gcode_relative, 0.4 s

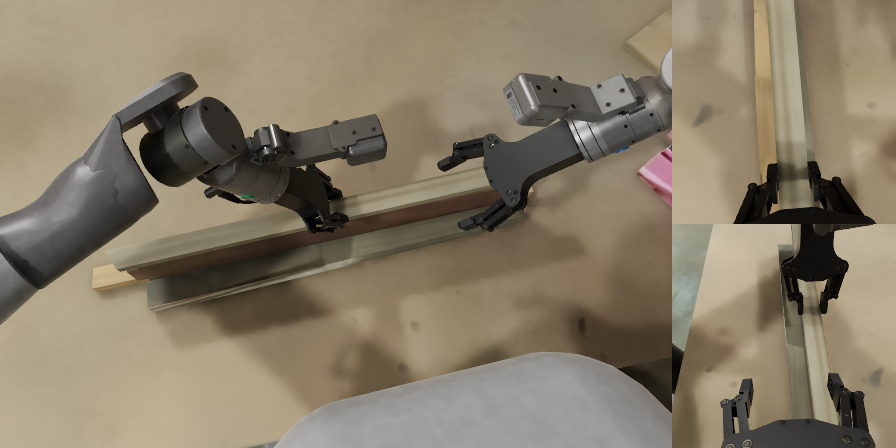R 349 -138 214, -1 80 -60, 100 3 1, 72. L 389 -1 145, 2 -54 -84, -100 -3 0, 29. Camera 119 55 777, 36 -7 -93, -20 -98 0

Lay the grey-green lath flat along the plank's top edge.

T1 G91 G1 X0.0 Y0.0 Z0.0 A0.0 B0.0 C0.0 S71.8
T2 G91 G1 X-0.4 Y0.2 Z-0.7 A-0.1 B0.1 C0.2 S0.0
